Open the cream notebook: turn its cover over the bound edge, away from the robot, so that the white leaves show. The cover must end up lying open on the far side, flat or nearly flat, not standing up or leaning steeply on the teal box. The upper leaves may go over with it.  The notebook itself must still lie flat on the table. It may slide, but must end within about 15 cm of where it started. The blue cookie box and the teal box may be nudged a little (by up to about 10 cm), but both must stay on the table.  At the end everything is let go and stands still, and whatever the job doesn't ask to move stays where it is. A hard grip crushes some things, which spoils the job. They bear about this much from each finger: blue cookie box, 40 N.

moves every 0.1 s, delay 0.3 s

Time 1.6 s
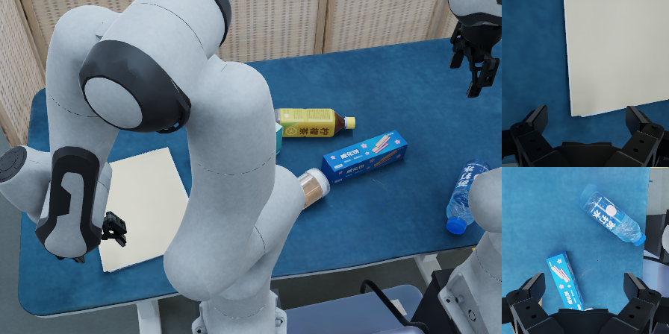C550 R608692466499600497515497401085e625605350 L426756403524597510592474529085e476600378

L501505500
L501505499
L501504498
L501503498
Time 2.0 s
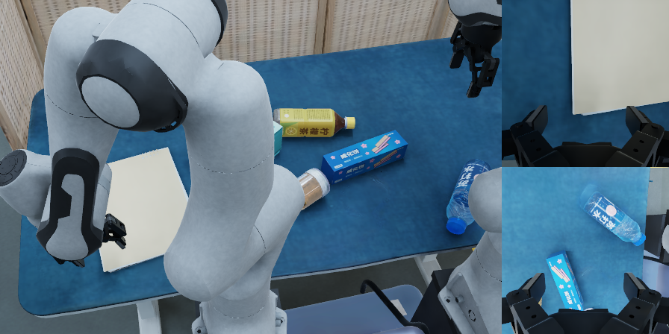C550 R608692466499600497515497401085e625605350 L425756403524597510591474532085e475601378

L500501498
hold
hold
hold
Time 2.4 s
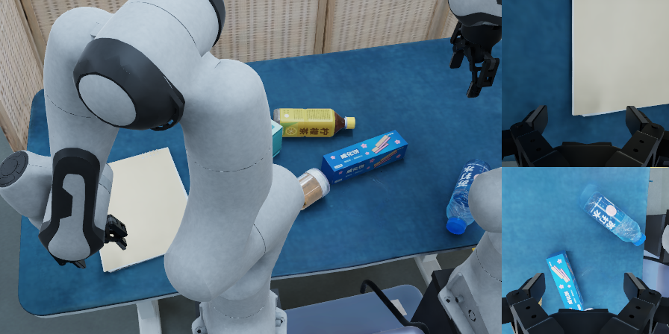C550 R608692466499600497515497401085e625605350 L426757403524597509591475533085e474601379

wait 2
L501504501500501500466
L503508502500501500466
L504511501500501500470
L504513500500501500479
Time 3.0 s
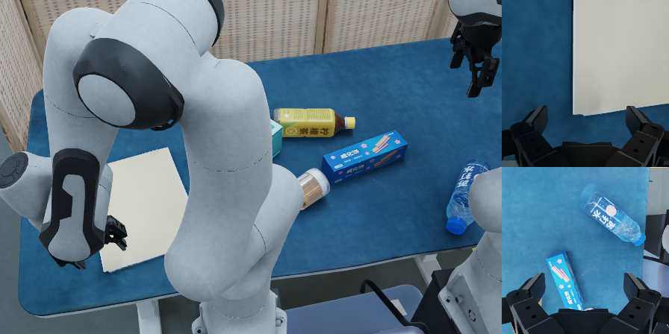C550 R608692466499600497515497401085e625605350 L426758402524597509591475534083e474601379

L504513499500502500488
L503513499
L502512499
L501511499
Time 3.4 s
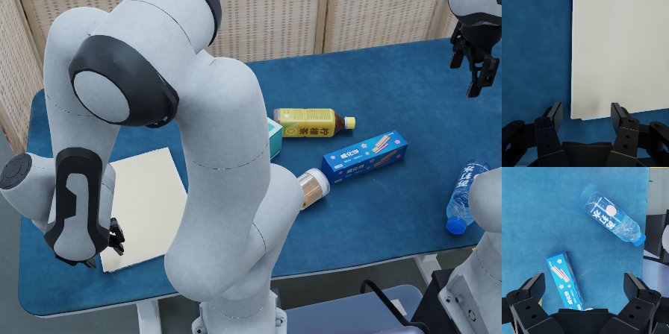C550 R608692466499600497515497401085e625605350 L426760403523597509590475535052e472602381

L500508499
L499505499
L499503500
L499503500
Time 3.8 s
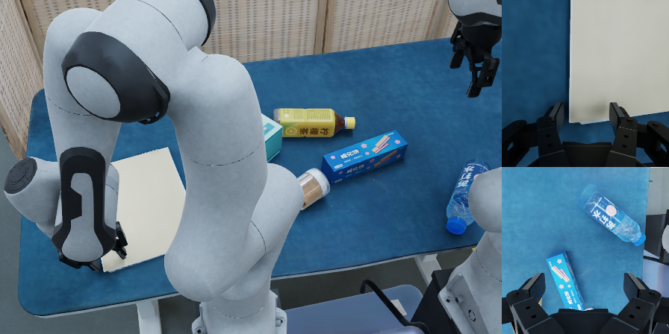C550 R608692466499600497515497401085e625605350 L427763403523597509590475535050e470603383

L499503500
L499503500
L499503500
L499503500
L499502500
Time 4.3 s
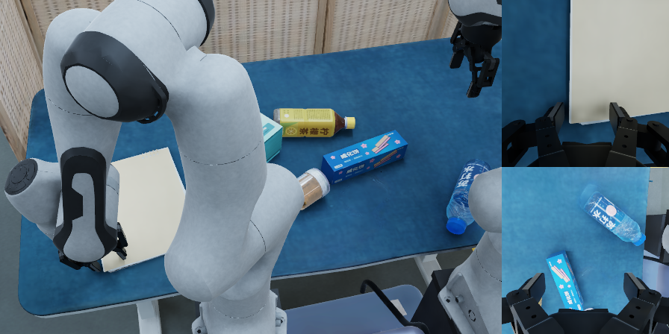C550 R608692466499600497515497401085e625605350 L427763403523597509590475534050e470603384

hold
hold
hold
hold
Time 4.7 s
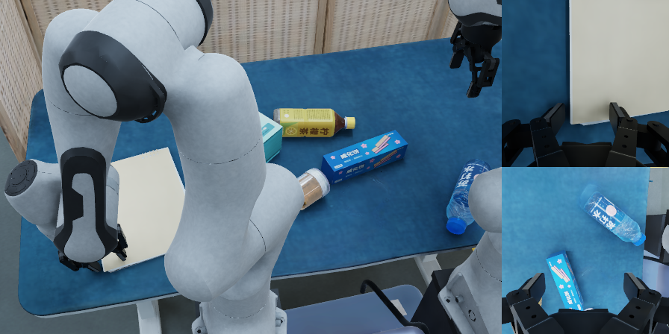C550 R608692466499600497515497401085e625605350 L427764403523597509591475533050e469604384

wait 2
L502498502
L505498503
L507498503
L510498504
L511497505501500497500
L513495505502500495500
L514492505503500489500
L514490506504500483500
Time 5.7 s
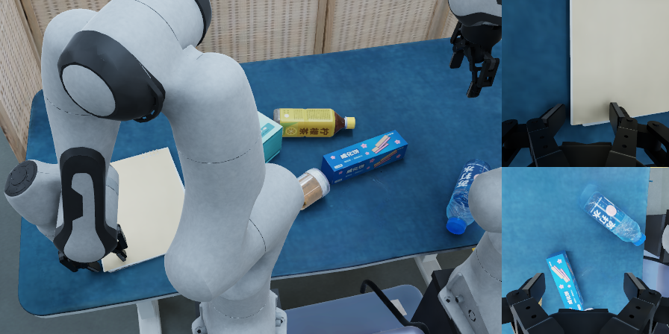C550 R608692466499600497515497401085e625605350 L427764403524597509591475533050e469604385

L511488504505499478500
L507487501504499476500
L503489498504500474500
L502490497503501473500
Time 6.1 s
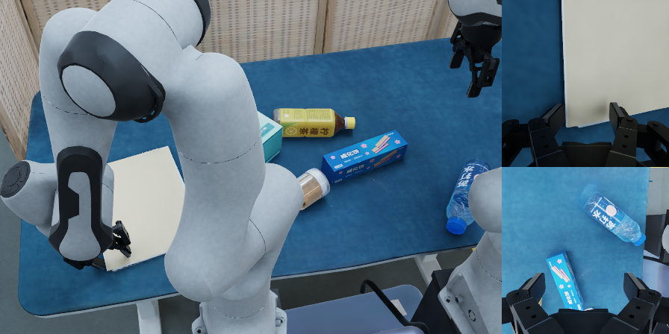C550 R608692466499600497515497401085e625605350 L430763405532594512588466533050e468604385

L501492495503501472500
L500492494503500471500
L500493493503500471500
L499492493503500471500
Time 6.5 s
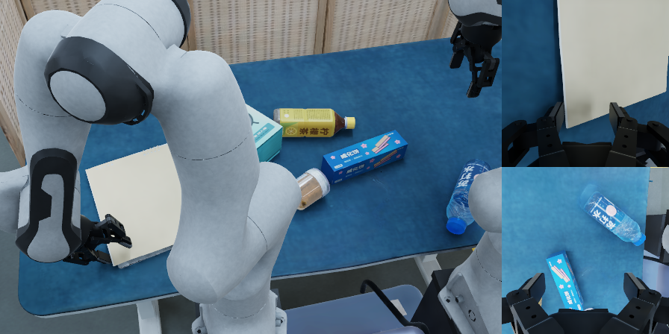C550 R608692466499600497515497401085e625605350 L432759407554582518576444531050e462607386

L499492493503499471500
L499491495502499472500
L500490497500499475500
L501489500498499478500
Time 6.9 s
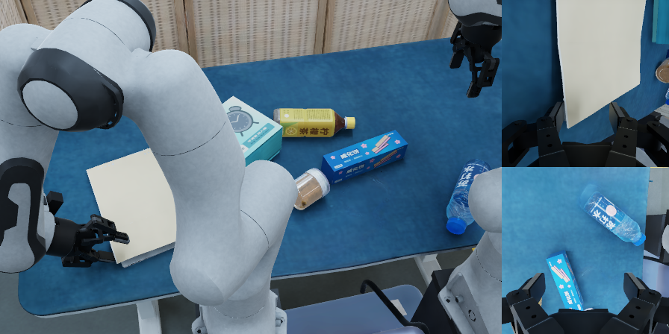C550 R608692466499600497515497401085e625605350 L433757407573564522558424530050e451615389

L503488502496499483500
L504487503495499486500
L504486503495498489500
L502487501495498492500
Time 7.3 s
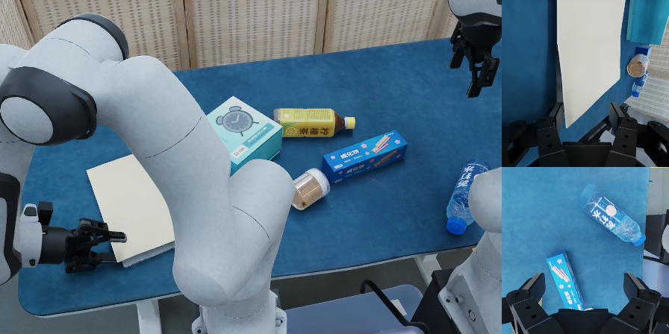C550 R608692466499600497515497401085e625605350 L434756407585546525539412528050e441624391

L501488499496498495500
L500489498496499496500
L500489498497499496500
L499489498497499496500
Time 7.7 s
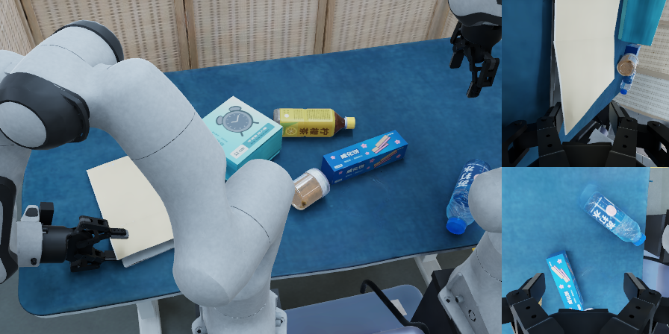C550 R608692466499600497515497401085e625605350 L435755409589539524532410530050e438627393

L499489498497499497500
L499491497497499498500
L500493497
L500495497
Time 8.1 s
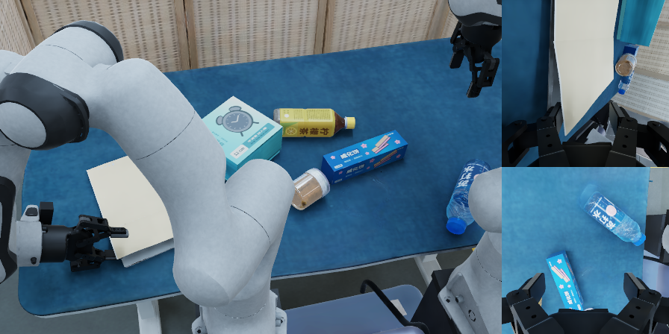C550 R608692466499600497515497401085e625605350 L435754409589538524530410531050e438627393

L501496497
L501497497
L501497498
L501498499
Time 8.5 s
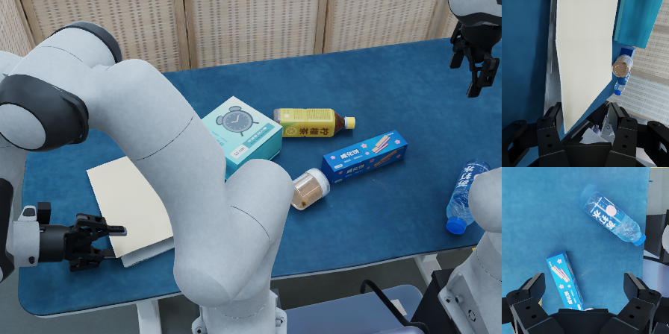C550 R608692466499600497515497401085e625605350 L435753409590537525528410534050e438627392

L501498500
L502499500
L502500500
L503501499
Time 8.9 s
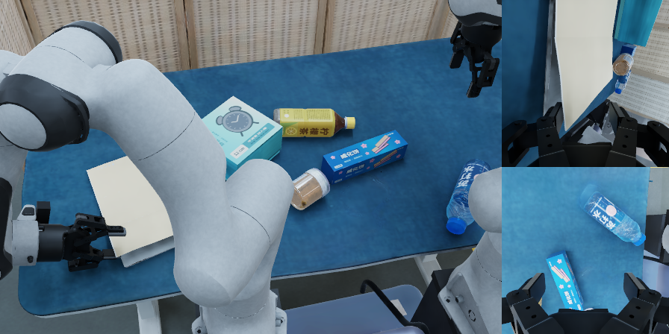C550 R608692466499600497515497401085e625605350 L434752408590537523529410534050e438627392

L503501499
L502501499
hold
hold
hold
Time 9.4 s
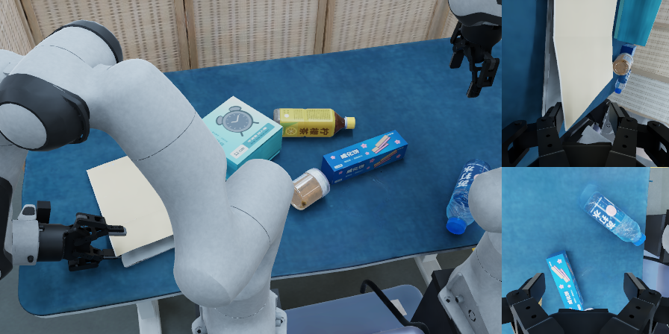C550 R608692466499600497515497401085e625605350 L435752408590537523528410534050e439626392

hold
L497502509497493499500
L495504517492486497500
L492505530489480496500
L490506538487477495500
L486506544486478495500
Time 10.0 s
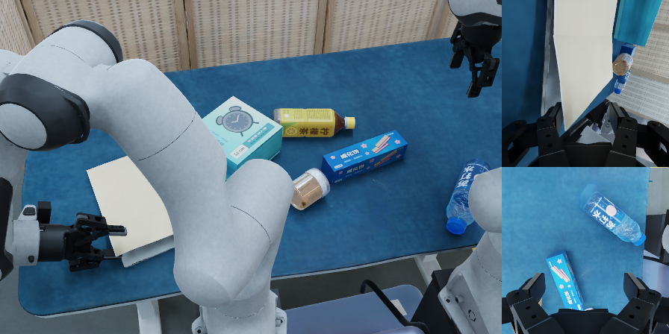C550 R608692466499600497515497401085e625605350 L435752409590537525527411536050e439626392

L484506548486480494500
L486507542488485495500
L482506543487489495500
L478505545485490494500
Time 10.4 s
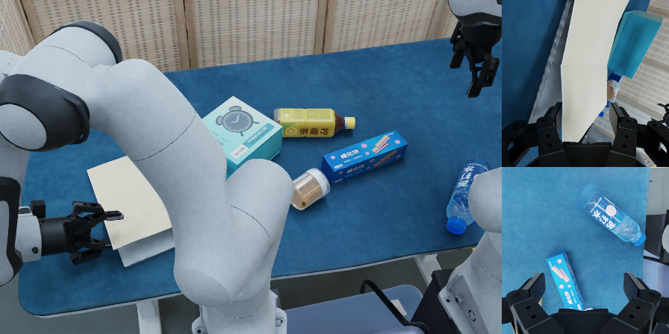C550 R608692466499600497515497401085e625605350 L432752418585536539513415551050e439626392

L476505544485492494500
L476499542484491493500
L478493539482489491500
L480482534481487489500
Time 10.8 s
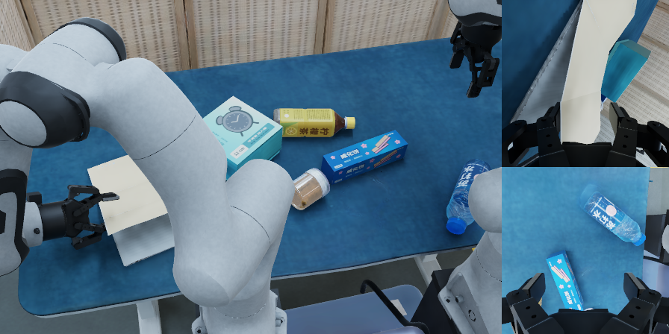C550 R608692466499600497515497401085e625605350 L429750429582536545500422562050e439626393

L482470530481486487500
L483463529481485487500
L482460530481484488500
L482463534482483488500
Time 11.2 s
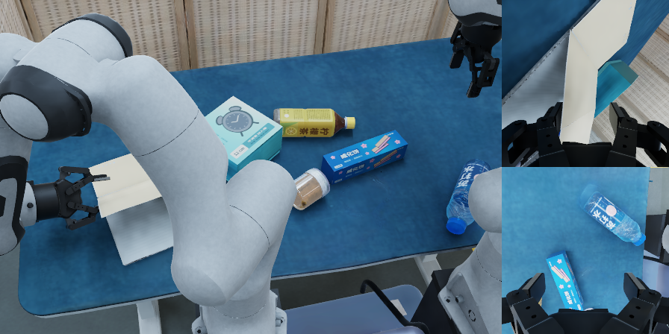C550 R608692466499600497515497401085e625605350 L424747439580537546487435575050e441626395

L482466539482483488500
L482471543483483488500
L482475545483483488500
L485485535487488492500
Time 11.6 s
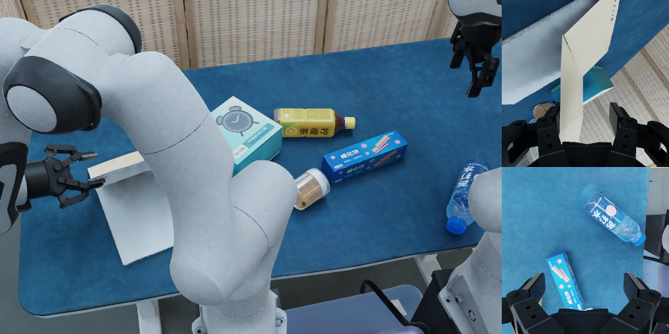C550 R608692466499600497515497401085e625605350 L419736447577537552467453582050e445622395

L484489536487487492500
L481491538486485492500
L479495542484483490500
L479497543483482489500
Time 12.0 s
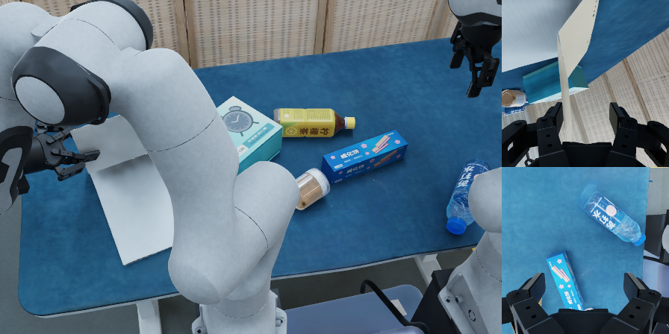C550 R608692466499600497515497401085e625605350 L415727457573537557451471582050e449619395

L480504541483482488500
L481510539484482488500
L482518536484482487500
L483524534484482486500
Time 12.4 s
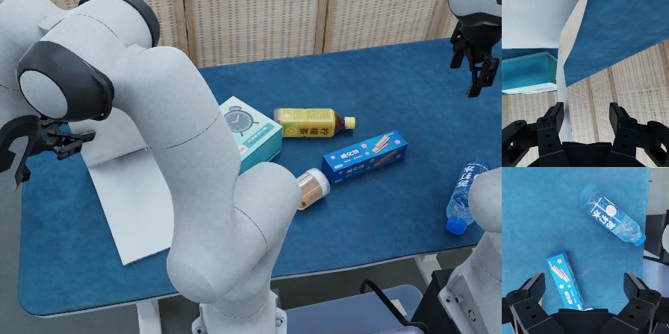C550 R608692466499600497515497401085e625605350 L411724467568538563436489576050e450618397

L483532533484482486500
L483537533485482486500
L483540533485482485500
L483542533486482485500
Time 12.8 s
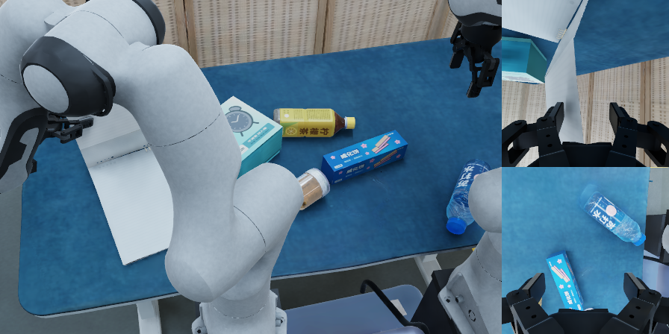C550 R608692466499600497515497401085e625605350 L408726475562540568423511563050e451619399

L482543534486482485500
L482543534486482484500
L481545535487482484500
L481546535487483484500
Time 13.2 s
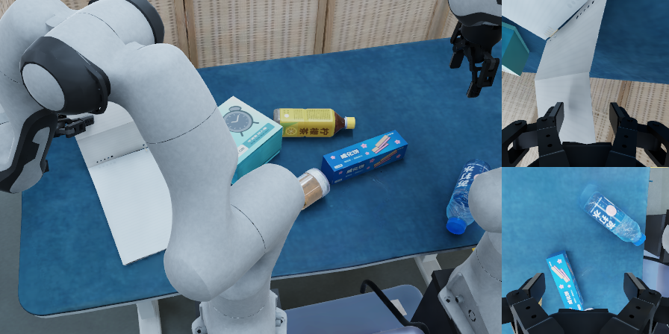C550 R608692466499600497515497401085e625605350 L405734481555541573417531545050e449623403

L481550534487483484500
L480553534487482484500
L477545515491487489500
L475536496495493494500
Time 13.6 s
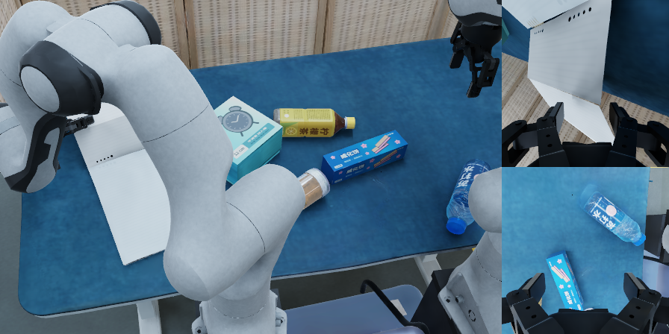C550 R608692466499600497515497401085e625605350 L401743488549542577417550525050e446629408

L473523478498496498500
L472513466
L476506465
L490492458500501500516
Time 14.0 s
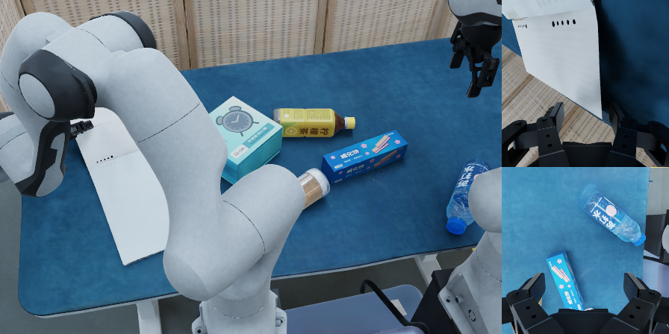C550 R608692466499600497515497401085e625605350 L398754490544543578422561511050e443635411

L502481453501502500516
L516465451501503500531
L525451451501503501522
L523459466501502502515
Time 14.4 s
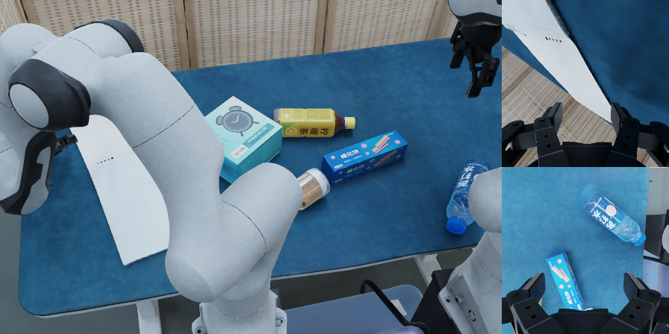C550 R608692466499600497515497401085e625605350 L390754478542544579422562507058e440635407

L519472481502501502506
L514487493
L510499498
L507504499
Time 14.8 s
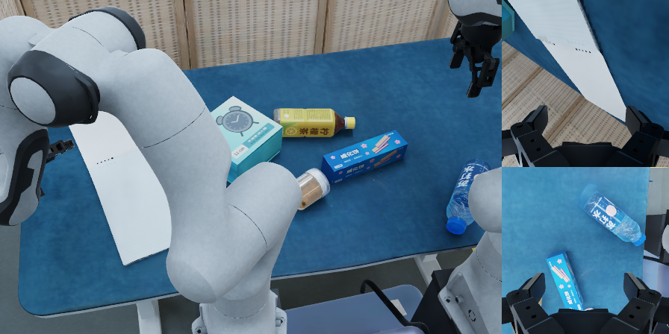C550 R608692466499600497515497401085e625605350 L393743466543544579422563507084e444626401

L505505500501502502500
L503504501
L501502502
L499502502
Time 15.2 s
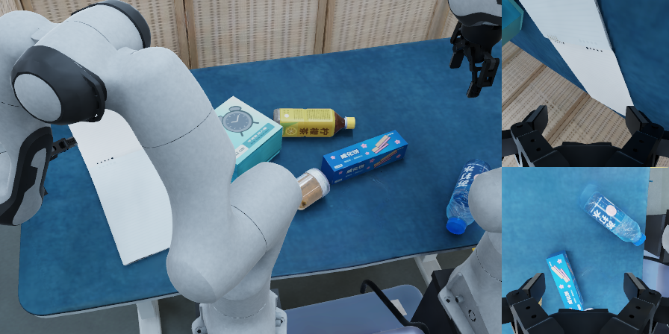C550 R608692466499600497515497401085e625605350 L396741464543543579422562508084e446622399

L498501501
L497501500
L497501500
L498501501
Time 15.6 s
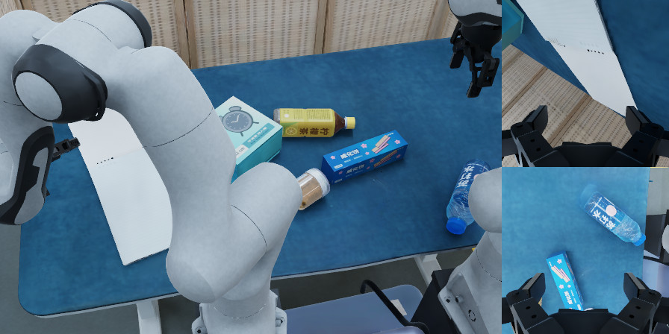C550 R608692466499600497515497401085e625605350 L397741465543544579422561509084e447622399

L498501501
L498501502
L498501502
L498500502
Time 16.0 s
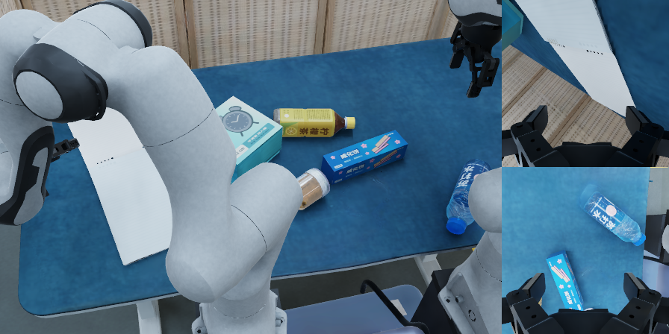C550 R608692466499600497515497401085e625605350 L397741464543544579421561509084e447622399

L498500502
L498500501
hold
hold
hold
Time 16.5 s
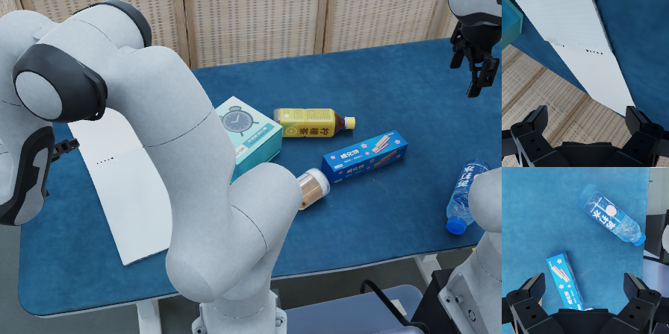C550 R608692466499600497515497401085e625605350 L397741464543544579422561509084e446623400

hold
hold
hold
hold
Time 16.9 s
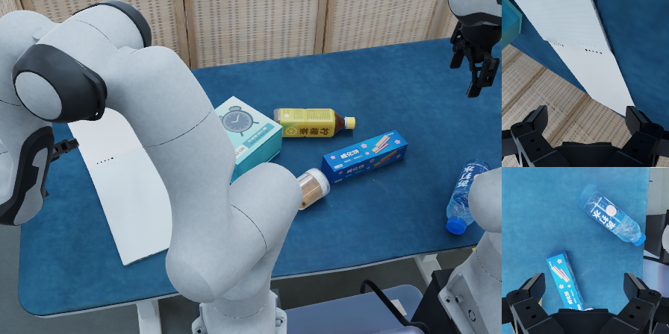C550 R608692466499600497515497401085e625605350 L396742465543544579421561509084e446623400

hold
hold
hold
hold
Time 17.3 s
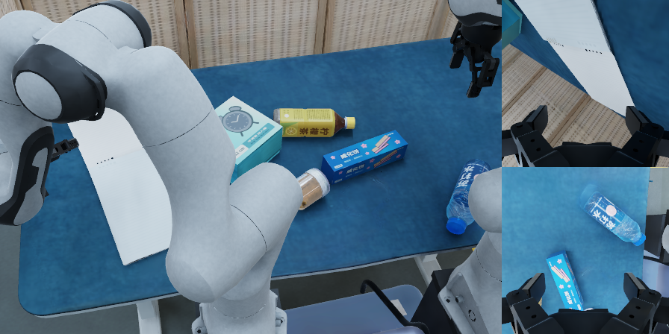C550 R608692466499600497515497401085e625605350 L396742465543544579421561509084e446623400

hold
hold
hold
hold
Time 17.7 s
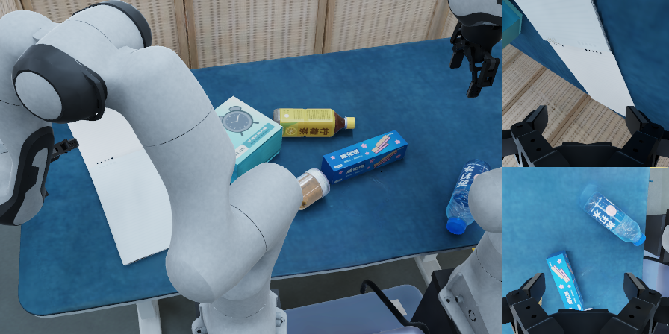C550 R608692466499600497515497401085e625605350 L396742465543544579421561509084e446623400

done
